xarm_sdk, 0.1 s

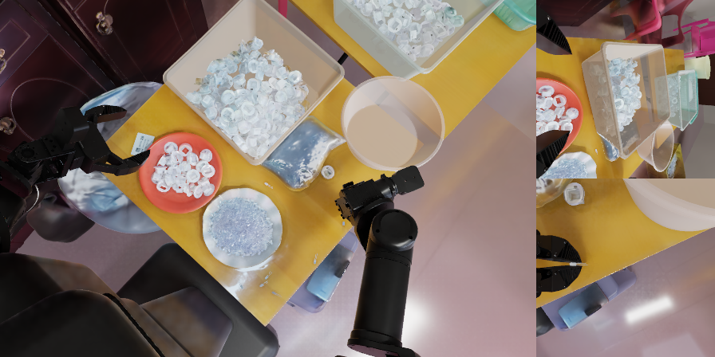R 451 -95 37, 1 0 -100, -42 -91 0, 4. L 256 338 194, 78 -21 -59, -27 -96 -1, 94. Camera 238 -30 1071, 13 12 -98, 67 -74 0
right.set_servo_cartesian([451.5, -95.4, 37.3, 179.9, -0.4, -24.6])
right.set_gripper_position(32)
left.set_servo_cartesian([256.0, 337.6, 193.8, -179.2, -53.7, -16.1])
left.set_gripper_position(850)

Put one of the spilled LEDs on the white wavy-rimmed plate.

right.set_servo_cartesian([414.1, -62.3, 58.7, 183.2, -0.5, -18.7])
right.set_gripper_position(0)
